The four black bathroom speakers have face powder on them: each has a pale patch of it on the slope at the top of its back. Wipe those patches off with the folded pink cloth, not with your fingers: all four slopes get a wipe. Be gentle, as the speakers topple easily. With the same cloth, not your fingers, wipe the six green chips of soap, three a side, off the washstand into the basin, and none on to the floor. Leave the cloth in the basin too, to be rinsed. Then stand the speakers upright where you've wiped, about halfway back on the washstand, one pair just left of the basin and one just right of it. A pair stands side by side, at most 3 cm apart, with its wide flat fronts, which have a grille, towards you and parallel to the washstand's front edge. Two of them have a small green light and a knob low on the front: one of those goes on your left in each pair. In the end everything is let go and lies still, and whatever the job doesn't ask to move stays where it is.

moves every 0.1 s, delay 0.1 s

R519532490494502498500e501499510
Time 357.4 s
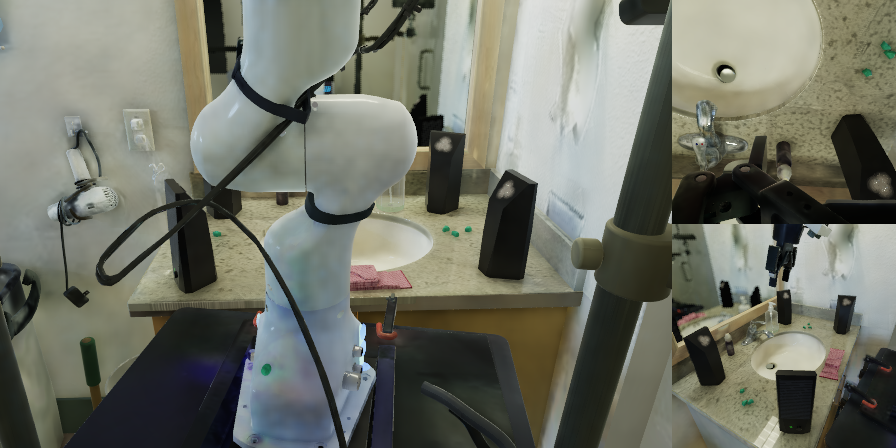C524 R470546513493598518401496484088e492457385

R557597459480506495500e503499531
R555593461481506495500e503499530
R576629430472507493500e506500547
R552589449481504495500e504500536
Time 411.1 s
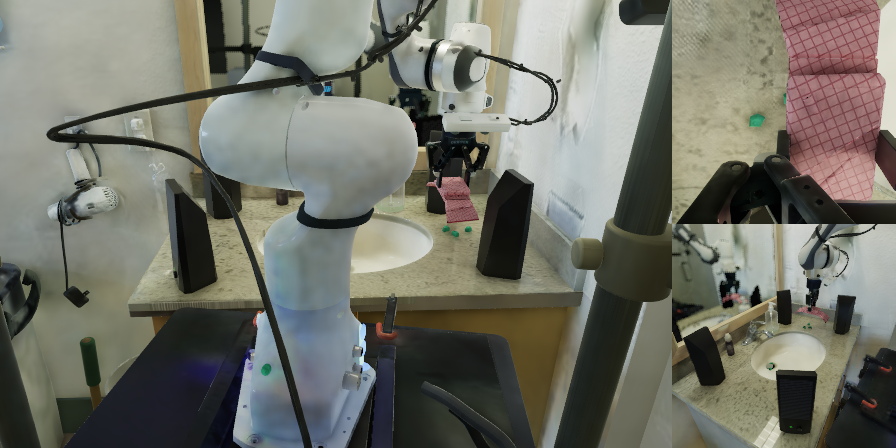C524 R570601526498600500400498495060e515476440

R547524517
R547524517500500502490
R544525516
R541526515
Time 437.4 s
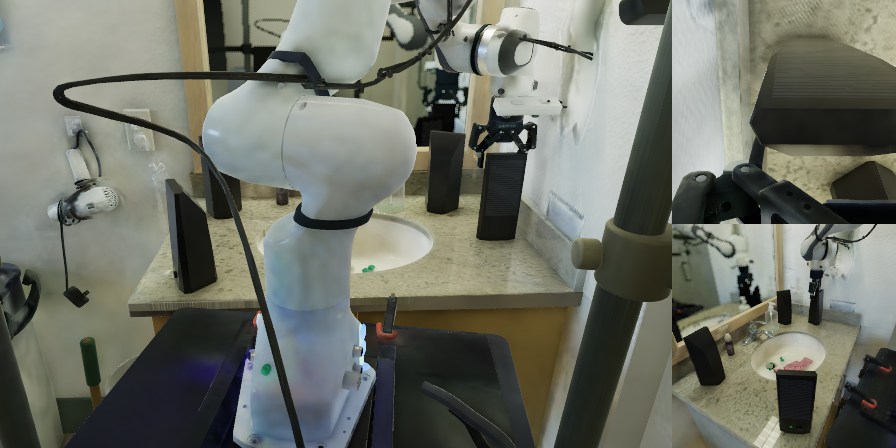C524 R597593535500600502400500493088e524487448

R500472509
R499454511500501500500
R497441510
R488450513497507501500
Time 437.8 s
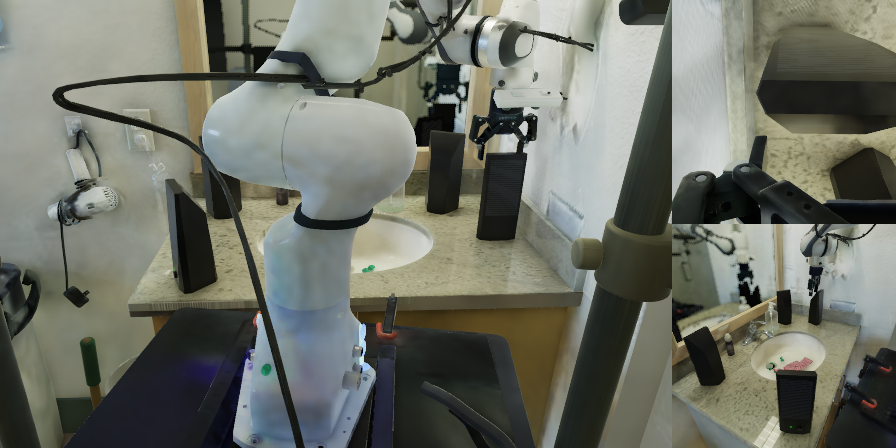C524 R597587538500600505400501493088e523486447

R481465517496511501500
R474483523495515500500
R471496527494517500500
R471501529494519500500
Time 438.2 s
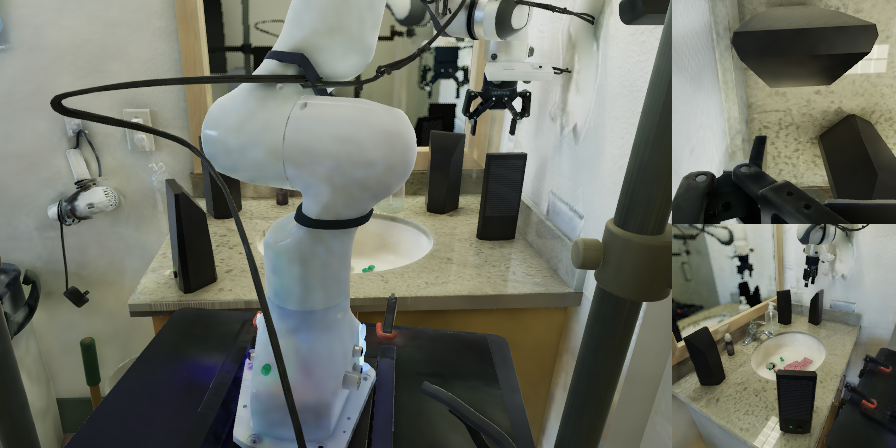C524 R592576543499600506400499501088e521484446

R473503530494519499500
R475504531494519499500
R476503531494519499500
R485502522495515499500
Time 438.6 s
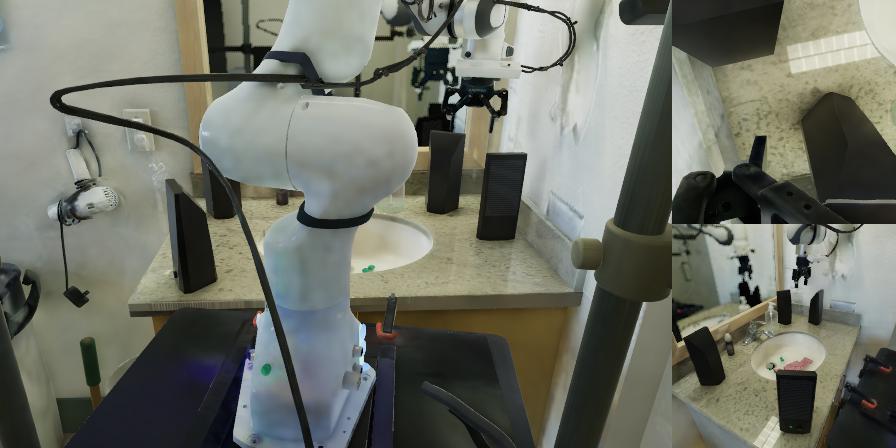C524 R581576552498600504402498517088e518487450

R487502521495514498500
R488502519495514499500
R488501519495513499500
R491501515495510499500
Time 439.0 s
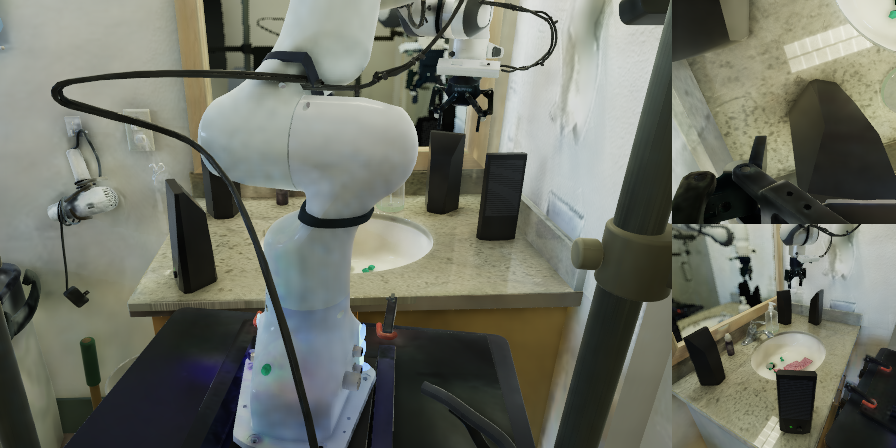C524 R576577558498600503404497529088e517490454

R493501514495509498500
R494501512496509498500
R494501511496508498500
R493501510496508499500
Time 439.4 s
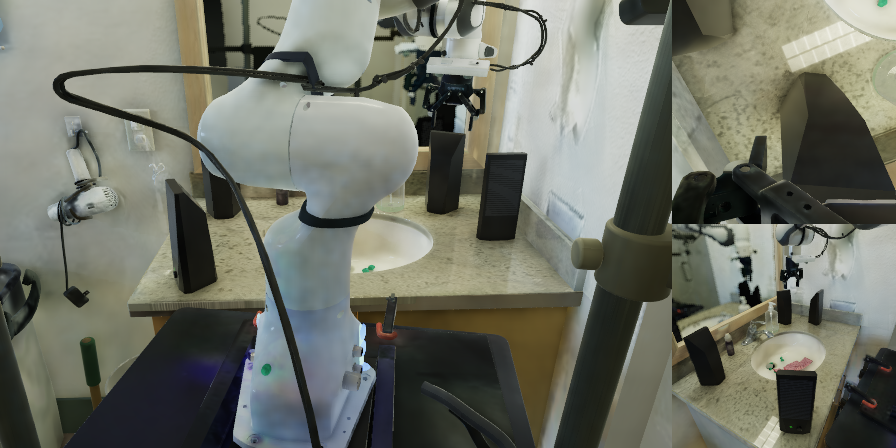C524 R573577562498600502406497535088e517493456

R493500509495507499500
R494500508495507499500
R494501508496507498500
R495501507496507498500
